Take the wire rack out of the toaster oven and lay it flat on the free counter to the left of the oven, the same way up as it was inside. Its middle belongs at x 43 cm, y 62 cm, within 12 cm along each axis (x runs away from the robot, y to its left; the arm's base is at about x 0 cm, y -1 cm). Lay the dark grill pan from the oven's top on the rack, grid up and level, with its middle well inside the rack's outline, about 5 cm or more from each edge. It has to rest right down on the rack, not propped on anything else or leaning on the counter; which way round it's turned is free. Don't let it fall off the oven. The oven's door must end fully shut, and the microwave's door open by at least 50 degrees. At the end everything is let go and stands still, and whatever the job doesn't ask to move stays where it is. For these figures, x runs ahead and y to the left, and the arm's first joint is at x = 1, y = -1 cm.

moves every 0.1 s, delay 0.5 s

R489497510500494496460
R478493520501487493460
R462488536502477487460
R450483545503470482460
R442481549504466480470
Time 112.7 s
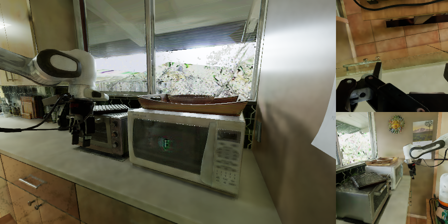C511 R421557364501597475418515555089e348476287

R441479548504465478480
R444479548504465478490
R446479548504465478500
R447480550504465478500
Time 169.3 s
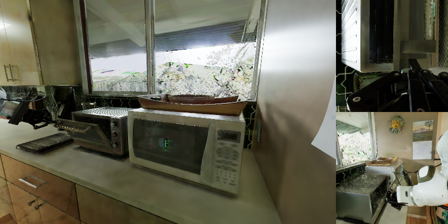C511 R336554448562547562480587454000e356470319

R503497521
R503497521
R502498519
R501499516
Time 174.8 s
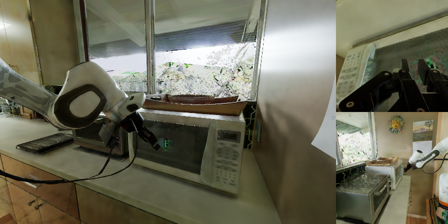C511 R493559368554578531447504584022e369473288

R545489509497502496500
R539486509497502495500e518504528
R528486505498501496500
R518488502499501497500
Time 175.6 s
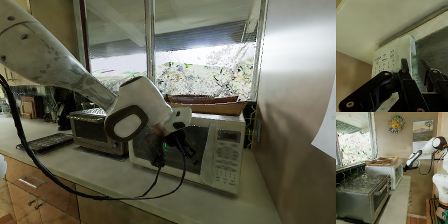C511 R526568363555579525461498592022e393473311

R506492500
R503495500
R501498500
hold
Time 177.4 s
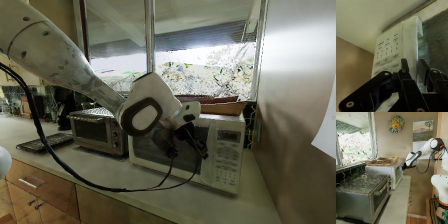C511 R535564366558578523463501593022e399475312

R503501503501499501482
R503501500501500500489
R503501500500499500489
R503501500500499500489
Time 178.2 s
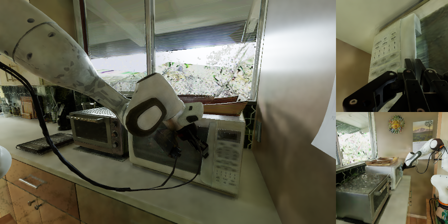C511 R536565367557579524463499593011e401476311

R500501494500501500490
R496501489500503500490
R494501486500503500490
R493501483500504499490
R491501481499504499490
R489501478498504499490
R486501473498505499490
R482501469497507499490
R477501462496508498491
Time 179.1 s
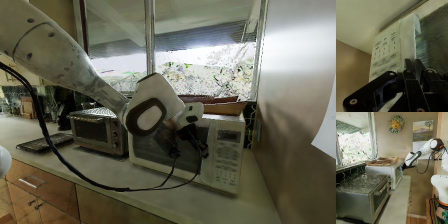C511 R536565367557579524464498593011e401476311

R473501458495510498490
R468502455494512497490
R473501462493510497490
R470501461493511496490
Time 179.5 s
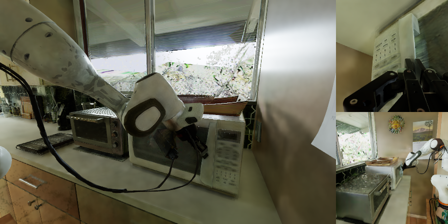C511 R536565366557579524467495594010e400475311

R465501460493511497490
R460501457494513497490
R461501460494512497490
R457502460494512498490e448506544
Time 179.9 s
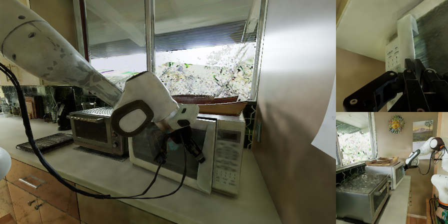C511 R530565358557579520476493597011e392473317

R455502460494513498491e446509543
R457502465494511499491
R453502465494511500491
R450502465495511502491
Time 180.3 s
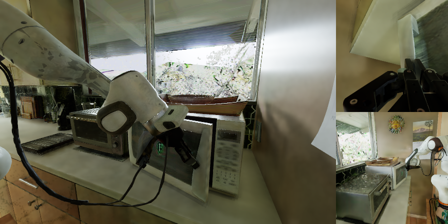C511 R523565349559579513487494599010e381471328

R456502471496509502491
R453502472496509503490
R450502472496510504490
R447502473497510504490
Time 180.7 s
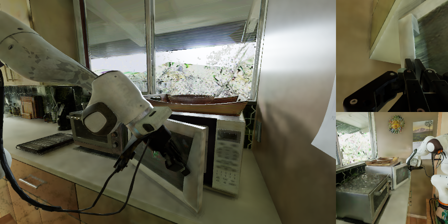C511 R515565341561579505499495600010e371472337

R445502474497510504490
R446503476498510504490
R447503479498509504490
R450503482498509503490
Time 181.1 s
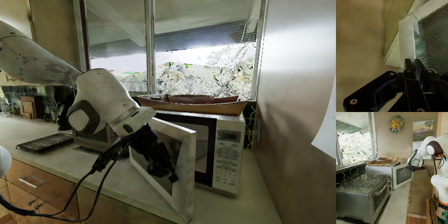C511 R505565333559581498509496600011e360475343

R451503484499509503490
R453503486499508503490
R454503488499507503490e455539523
R456503490500507503490e457540521
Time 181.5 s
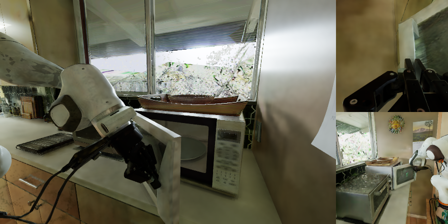C511 R493565327554584492519497598011e348480349

R457503491500507503490
R458503492501507502490
R459503493501507502490
R460503494501506502490
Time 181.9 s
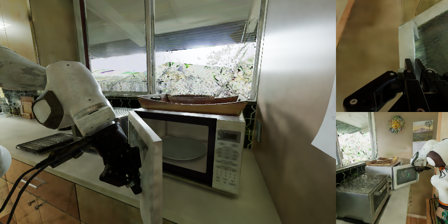C511 R482565323550586487528498596011e338487354

R461503495501506502490
R470503497500504501490
R473503498500504501491e476534507
R476503499501503501491e479532507
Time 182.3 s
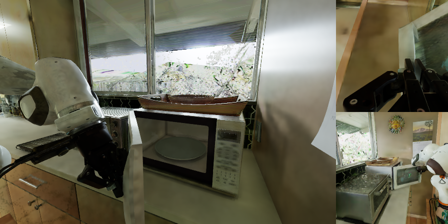C511 R472565320545588484535499594011e329496359

R477503499501503501491
R481503499
R484503500501502501491
R485503500
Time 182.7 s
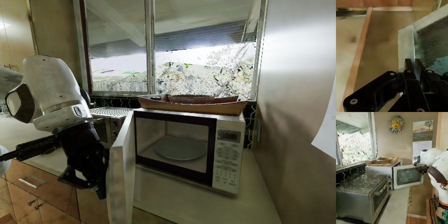C511 R464565319542589482541499591010e321504361

R486503500502502501491
R486503500e490520503
R486503500502502500491e490521504
R489503500
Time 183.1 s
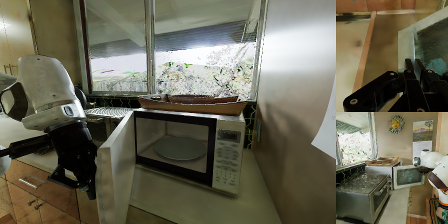C511 R458565318540589480544500590010e317510362

R492503500
R496503500501500499514
R498504500501500499514
R499503500502500499514
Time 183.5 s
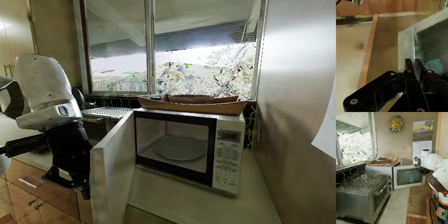C511 R455565318539590479546500589010e315514363

R500503496501501499505
R500503492
R500502492
R501501493
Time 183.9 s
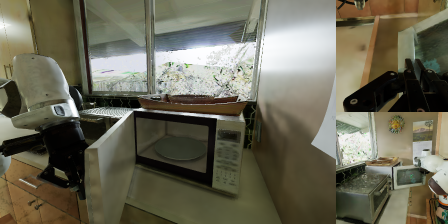C511 R453565319538590479547500588014e313517363

R502499495
R503498496
R503498497
R503498498
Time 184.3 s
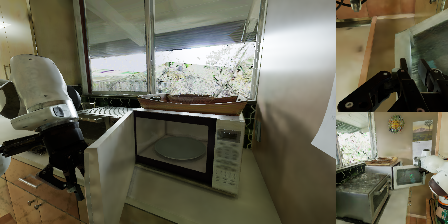C511 R452565320539590481547499588024e312518363

R503498499
R503499501
R502499502
R502500502
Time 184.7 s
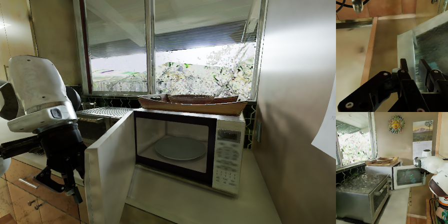C511 R452566318539590481547499588024e312518363

R501500502
R501500502
R501500502
hold
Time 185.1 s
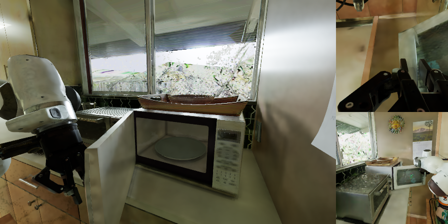C511 R453566318539590480547499588024e313519364

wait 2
R492495505
R484489509
R477475510500500501522
R471462509500500500522
R470450505500501500519
R470445503500501500510
R473452501
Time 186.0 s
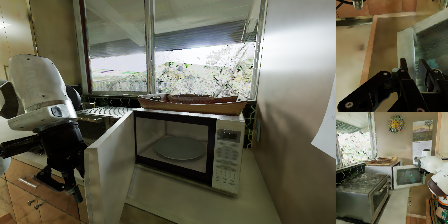C511 R453565318539590480547499588024e312519364

R476460499
R482476497500503501500
R486487496500504502500
R488495496500504502500
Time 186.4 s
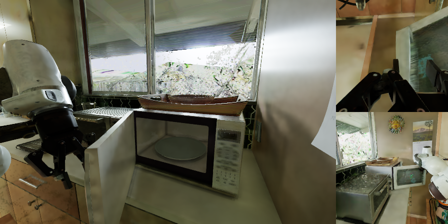C511 R448555321540590481545499589045e310524364

R488497496500503502500
R488498497500503502500
R488498497500503502500
R490497498
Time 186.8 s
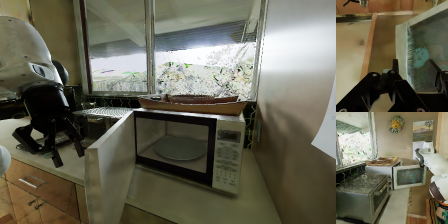C511 R445544322541589481544499590046e308526363

R493498499
R496499500
hold
hold
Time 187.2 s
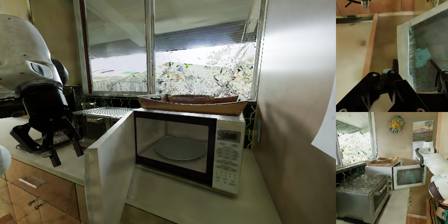C511 R444544321540590480545499589046e309526363

hold
hold
hold
hold
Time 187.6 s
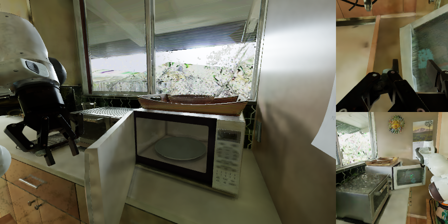C511 R442543321539590480547499588046e308527363

hold
hold
hold
hold
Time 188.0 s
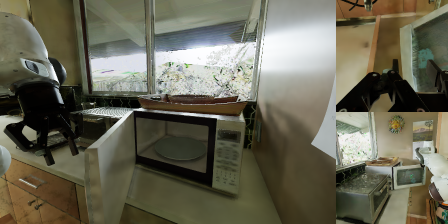C511 R441543321539590480547499588046e308527363

hold
hold
hold
hold
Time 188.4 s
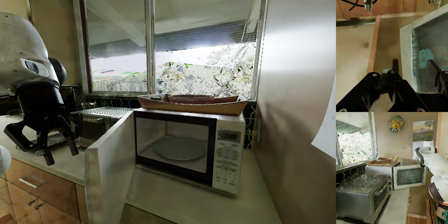C511 R441543321539590480547499588046e308527363

done
